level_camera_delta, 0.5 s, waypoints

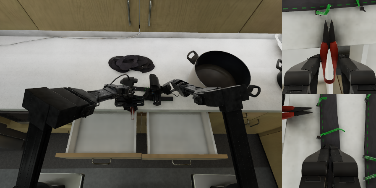R 24 749 371, -75 66 -1, -1 0 100, 0. L -40 747 293, 13 99 -2, 99 -13 0, 24. Camera 766, 1 89 46, 100 -1 0

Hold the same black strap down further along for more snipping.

R503506496498499498500 L492493502501500499501
